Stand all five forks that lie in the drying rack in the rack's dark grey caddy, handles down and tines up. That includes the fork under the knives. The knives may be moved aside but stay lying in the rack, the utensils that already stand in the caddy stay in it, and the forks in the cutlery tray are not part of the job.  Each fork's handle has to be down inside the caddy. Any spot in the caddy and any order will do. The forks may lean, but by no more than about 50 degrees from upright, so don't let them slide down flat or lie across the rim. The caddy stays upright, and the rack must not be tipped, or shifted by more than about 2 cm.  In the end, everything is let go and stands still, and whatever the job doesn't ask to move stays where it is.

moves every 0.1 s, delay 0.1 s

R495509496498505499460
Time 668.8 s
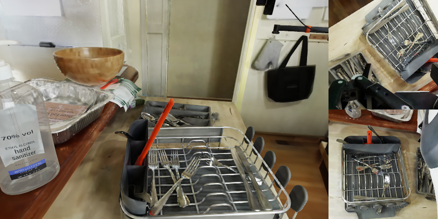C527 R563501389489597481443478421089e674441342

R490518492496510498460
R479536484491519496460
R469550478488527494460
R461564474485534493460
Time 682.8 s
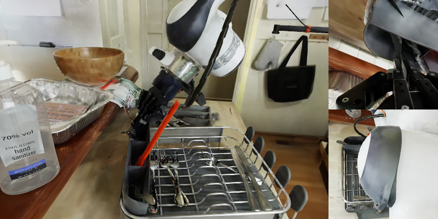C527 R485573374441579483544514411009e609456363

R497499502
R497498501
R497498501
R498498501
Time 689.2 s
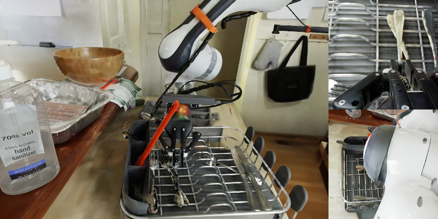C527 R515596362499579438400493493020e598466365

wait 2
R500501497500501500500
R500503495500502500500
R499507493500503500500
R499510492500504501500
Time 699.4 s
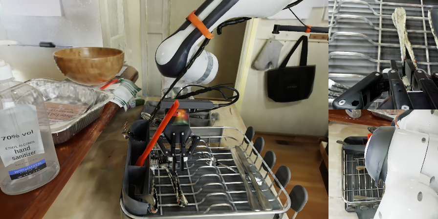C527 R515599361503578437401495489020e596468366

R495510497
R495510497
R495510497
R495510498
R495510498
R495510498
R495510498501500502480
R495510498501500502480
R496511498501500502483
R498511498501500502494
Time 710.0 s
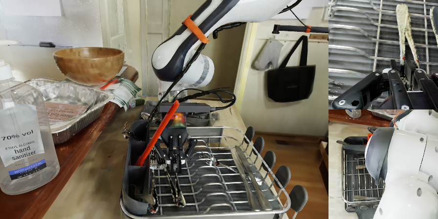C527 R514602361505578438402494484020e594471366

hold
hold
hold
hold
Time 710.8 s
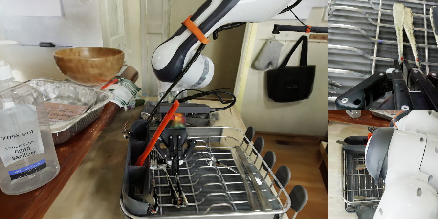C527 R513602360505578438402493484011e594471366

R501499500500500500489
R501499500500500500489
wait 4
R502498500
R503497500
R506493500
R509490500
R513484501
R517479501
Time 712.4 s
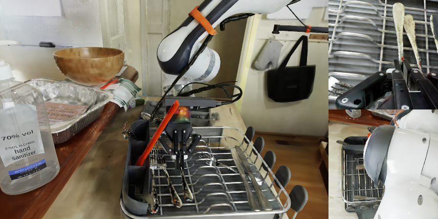C527 R517596360504579438402492484011e598466365

R518483501
R514489501
R512493501
R510495501
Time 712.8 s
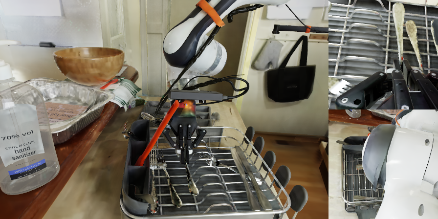C527 R519593360503579438401492485011e601462364

R509495502
R508495502
R507495502
R506495501
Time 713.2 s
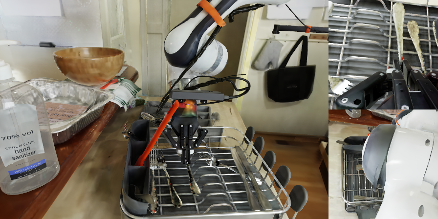C527 R520593361504579439402492484011e601462364

R504496500
R502498500
hold
hold
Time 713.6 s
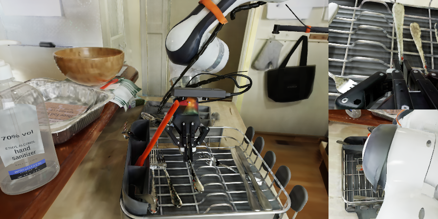C527 R522591361505579438402493483011e602461364

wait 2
R503495496504498502490
R508488492508495504490
R516474483516490509490
R521463475522486514490
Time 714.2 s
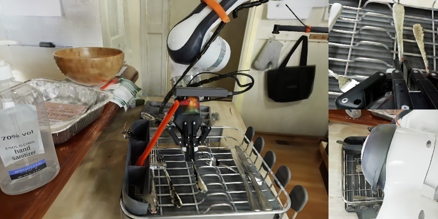C527 R523590361506580441402493480011e605459363

R525452466528482519490
R528445461531480521490
R520445458532480522490
R511446457532480522490
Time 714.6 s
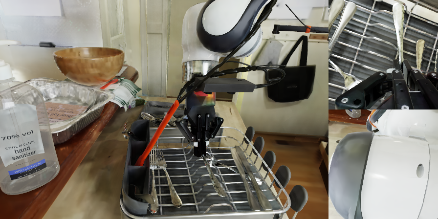C527 R528578352502594465410486458011e620447353

R496451455531479523490
R483456454531479523490
R472459453530479522490
R466461451529479522490
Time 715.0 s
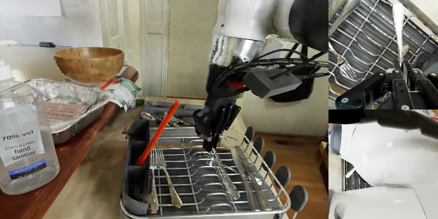C527 R528563339487599498427489433011e639440347

R457463454527479522490
R450463456526479522490
R439463462524480522490
R429465466523481522490
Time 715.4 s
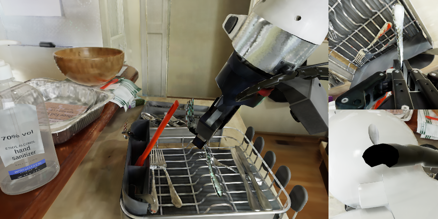C527 R519552328464590524446500416011e642440343

R425472471520484519490
R423479475518486517490
R430488480513490512490
R436496484509493508490
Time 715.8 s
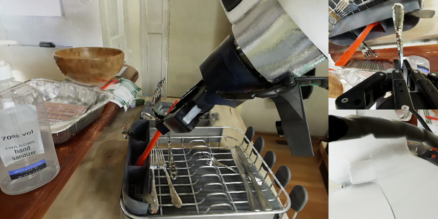C527 R501541324441573535460511409011e635441342

R450506487504496504490
R460513488501498502490
R472521489
R480526489
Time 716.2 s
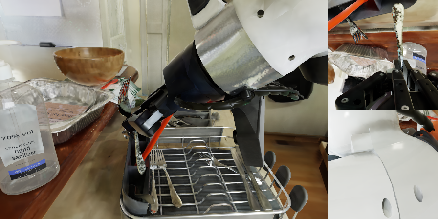C527 R489542323437568537463516409011e625444342

R486530489
R489532488
R491535488
R491537487
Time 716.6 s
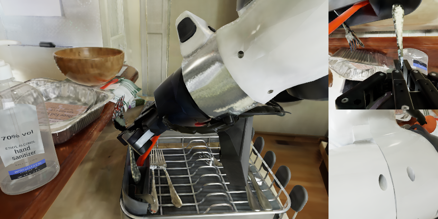C527 R487549324437567538462516409011e620447342

R492538487
R492539487498498501490
R492537486497498501490
R492536485497498501490
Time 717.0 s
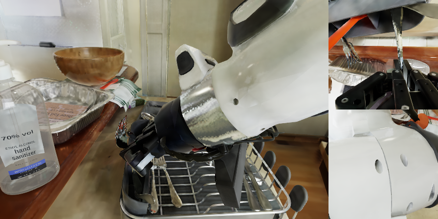C527 R487558325436566539462517409011e615449341

R492533482496498500490
R493532479496498500490
R492526480496498500490
R491520483496498500490
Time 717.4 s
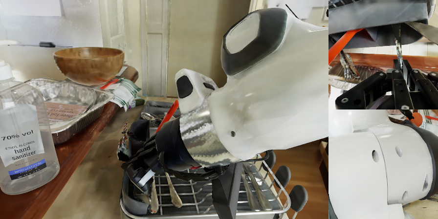C527 R488566325436566539462517409011e612452341

R491514484497498500490
R491510485497498500490
R492508485497498500490
R493507485497498500490
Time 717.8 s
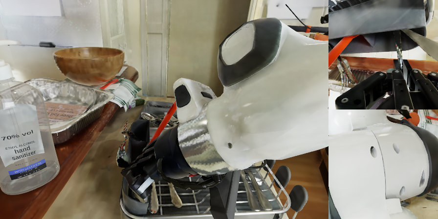C527 R487568325436567539462517409011e610453341

R493507485497498500490
R493507485497498500490
R494507486497498500490
R495506490497498500490
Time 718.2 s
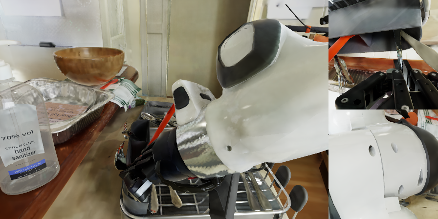C527 R487568324436567538462516409011e609453340

R497505492
R497505492
R497504492
R497504492
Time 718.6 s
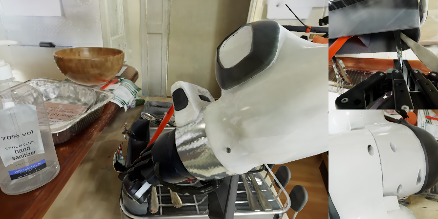C527 R486569323436567538463516409011e609454340

R497504492498499500514
R497504492498499500511
R497504492498499500511
R499504495
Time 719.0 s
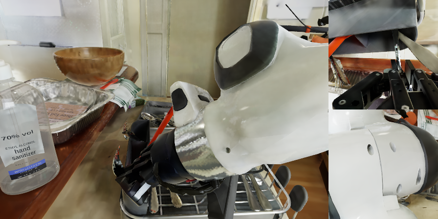C527 R486569322436567536463515408021e609454340

R500502500
R502500503
R502499504
R502498504
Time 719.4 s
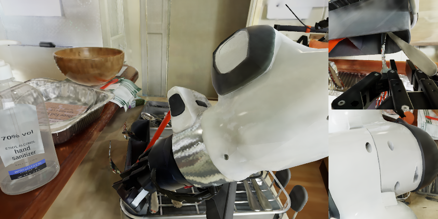C527 R485570320435568536464514408022e607455340

R502498503
R502498503
R502498502
R505495500501500500516
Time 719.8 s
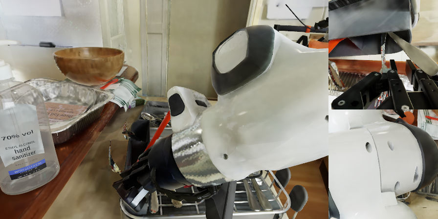C527 R485570321436568536464514408022e607455340

R508492499501500500516
R516487498500500499514
R524483497499500498500
R538484504497501493500
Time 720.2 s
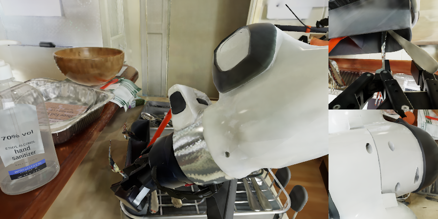C527 R486569321435567536464514408038e609454340

R549487513495502489500
R561494529491504483484
R568500541488505480484
R570506548483509479487
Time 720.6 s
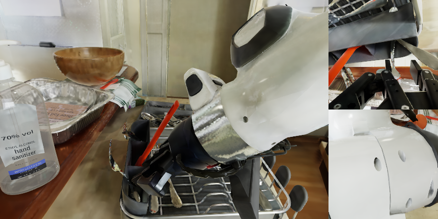C527 R497567324444576532462511408030e616449342

R569511550479512480500
R565516548475516482500
R560518543474518484500
R544513529481513489500
